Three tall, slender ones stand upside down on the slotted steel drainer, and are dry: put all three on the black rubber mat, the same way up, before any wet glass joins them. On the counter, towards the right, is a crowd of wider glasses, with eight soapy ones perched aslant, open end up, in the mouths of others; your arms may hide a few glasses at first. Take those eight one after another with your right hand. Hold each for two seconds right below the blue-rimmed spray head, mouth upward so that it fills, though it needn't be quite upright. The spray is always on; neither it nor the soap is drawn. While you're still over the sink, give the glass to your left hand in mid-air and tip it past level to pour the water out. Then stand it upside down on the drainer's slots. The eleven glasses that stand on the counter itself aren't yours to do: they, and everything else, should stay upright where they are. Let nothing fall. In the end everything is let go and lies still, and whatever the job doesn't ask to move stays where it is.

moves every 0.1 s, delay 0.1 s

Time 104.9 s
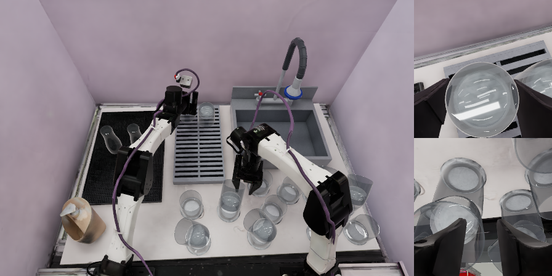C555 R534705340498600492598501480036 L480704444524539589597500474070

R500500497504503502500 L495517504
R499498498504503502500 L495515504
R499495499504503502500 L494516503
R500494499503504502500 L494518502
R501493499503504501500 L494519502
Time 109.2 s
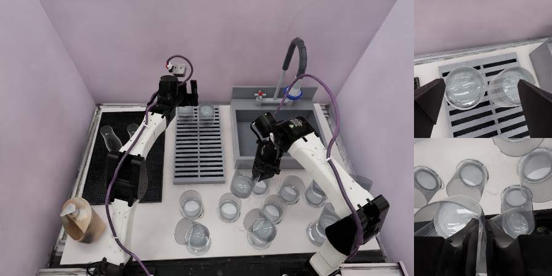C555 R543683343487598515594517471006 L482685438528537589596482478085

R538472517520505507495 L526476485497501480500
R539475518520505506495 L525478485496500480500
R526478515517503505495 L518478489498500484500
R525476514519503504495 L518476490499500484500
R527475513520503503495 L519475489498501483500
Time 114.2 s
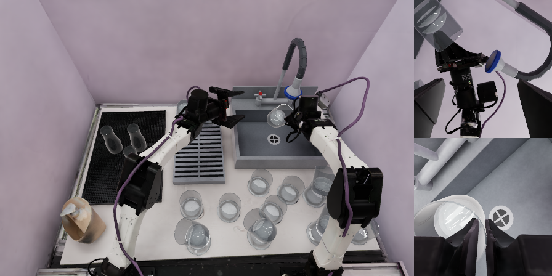C555 R587695413519562576573544447006 L535671411579522557490413547085

R500496499
R500496499 L501494499
R500498499 L500494499
L500495499
L500495499
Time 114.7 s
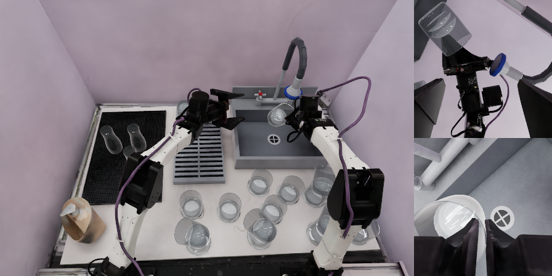C555 R587693413519561577573544447006 L535673411579523556491413548085

R500502500 L499495500
R500502500 L499496500
R500502500 L499496500
R500502500 L500496499
R500502500 L500496500
R500502500 L500496500
R500502500 L500496500
R500503499 L500496500
R500503499 L500496500
R500503499 L500496500
R500503499 L500496500
R500503499 L500496500
R500503499 L499497500
R500503499 L499498500
R500503499
R500503499
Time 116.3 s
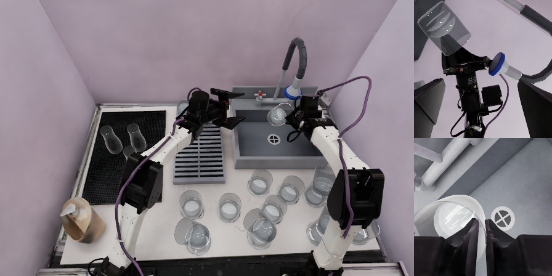C555 R587693413519561577573544447006 L535673411579522556491413548085

R500503499
R500503499
R500502499
R500502500
R500502500
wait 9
R498501500501500502495
R495500500503499504495
R489498499506498510495
R483496498509496516495
R477491496511495521495
R473480495514493524495
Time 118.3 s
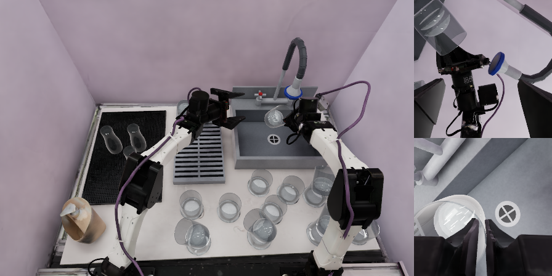C555 R584697412512562578569550449006 L535672411580522556491413548085

R472469495517493526495
R473464494519492527495
R473463491518491528495
R472464488517490528495
R471459484516489528495
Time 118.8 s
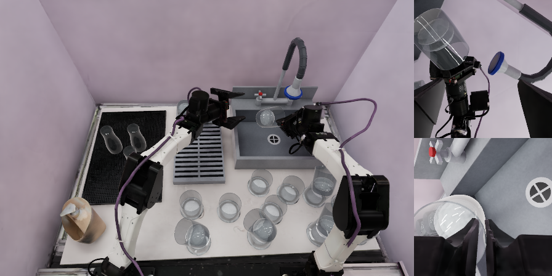C555 R574694408490553584554574460006 L535672411580522556491413548085

R469453481515487528495
R469442478514486527495
R469434476513485526495
R474442478511487521495
R479454480508489517495
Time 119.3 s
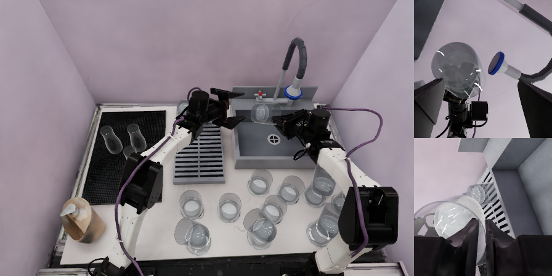C555 R565680402467537587532591473006 L535672411580522556491413548085

R487474486505492511495
R493489490502495507495
R496496493502497504495
R498497495502498502495
R499497495502498502495
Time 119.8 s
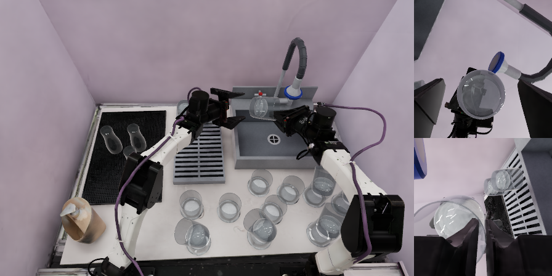C555 R561671400458530586523595478006 L535672411580522556491413548085

R499496495503498501495
R499496496503498501495
R500495497503499501495
R500494499
R501495500
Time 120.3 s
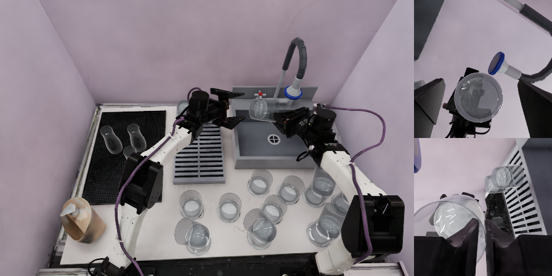C555 R560672398456528585522595480006 L535672411579522556491413548085

R500498500
hold
R500503500
R501503500
R500503500
R500503500
R500503500
R501502500
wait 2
L506498497501499499500
L511496495
L520492491503499497500
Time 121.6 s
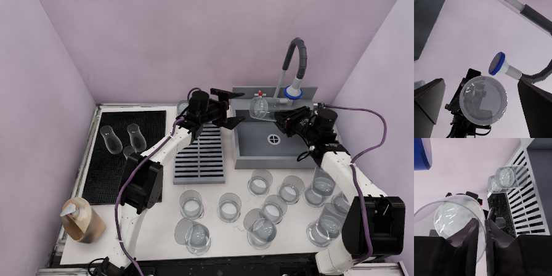C555 R560670398456526586522596482006 L536673411580523556491413548085

L526485488504499496500
L526482489505498495500
L522482492504497496500
L516482497503496496500
R498501500 L515481496503498497500
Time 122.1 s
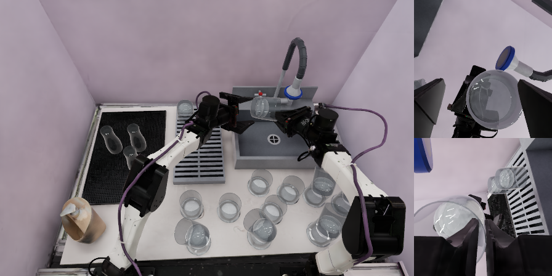C555 R561670399457526586522596481006 L544673406579522557491412547085

R497501500 L516480495503499497500
R498501500 L516479493503500497500
R497501499 L518478492503501497500
R497501499 L520477490502503498500
R497501499 L522477488502504500500
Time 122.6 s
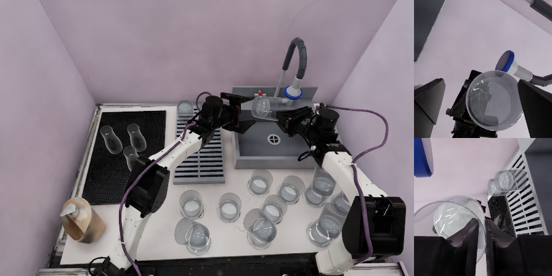C555 R562670399458527587521596481006 L545673407576524560490413548085

R497502499 L522478488502504500500
R496503499 L521483487503505499500
R497502500 L515495491501504499500
R498501501 L505504500
L500504505
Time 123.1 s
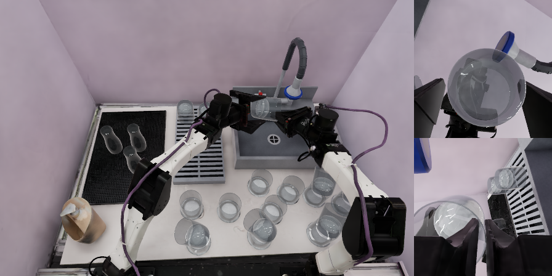C555 R561670398457527586521596480006 L552666401579523556492412546085

L498503506
L499503506
R501500502 L499503506
L500504505
L501508503
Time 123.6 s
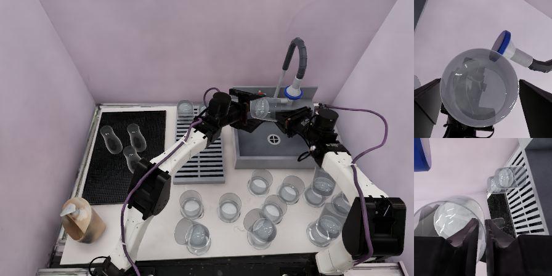C555 R561670398457527586521596480006 L551664402579522557492411545085

L502511502
L502509501
L501504500
hold
R501498501 L500497499
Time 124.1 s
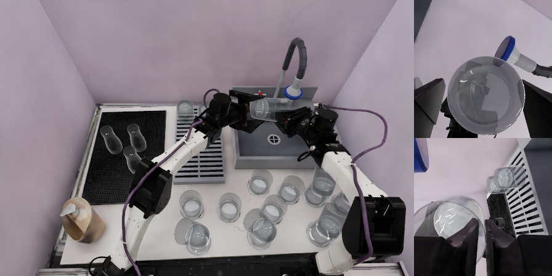C555 R561671398457528586521596480006 L551667403579523556492412547085

R501497501 L500497499
R501497501 L500498499
R501497501 L500498499
R501498501 L500498499
R500498500 L500498499
L500498499
L500498499
